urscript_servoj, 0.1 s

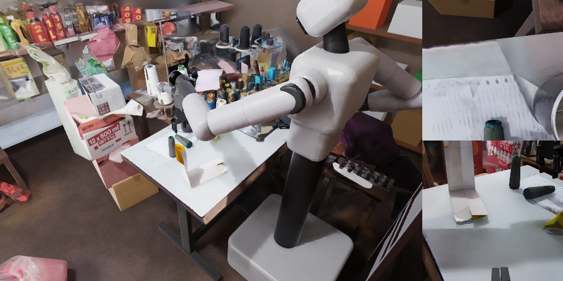R joints -58 23 3 -125 5 -15 42, 194 -61 129, 51 82 -24, 85 -53 0, 0. L joints -58 26 57 -63 -127 66 72, 544 193 85, 14 -1 -99, -9 -100 0, 45. Camera -284 864 861, 53 -57 -63, -73 -68 -1
servoj([-1.0179, 0.3950, 0.0516, -2.1759, 0.0939, -0.2675, 0.7338]) # right
rq_move(255) # right
servoj([-1.0082, 0.4532, 0.9949, -1.1034, -2.2180, 1.1461, 1.2497]) # left
rq_move(91) # left

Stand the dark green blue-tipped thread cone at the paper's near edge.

servoj([-1.0485, 0.4557, 1.0739, -1.0614, -2.2219, 1.1346, 1.1824]) # left
rq_move(93) # left
